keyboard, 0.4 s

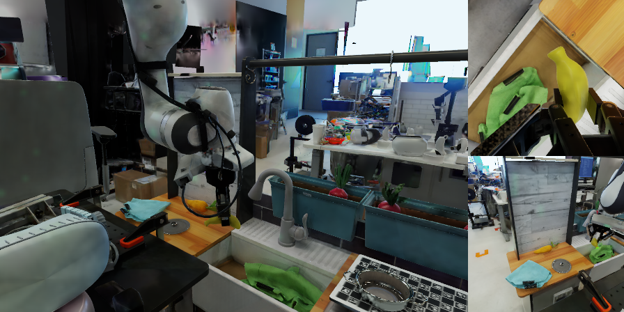R -24 366 709, 7 99 13, -6 -12 99, 27. Camera 459, 0 26 96, 100 0 0

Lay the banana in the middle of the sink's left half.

> d12 f56 s1 e7 j2 x27
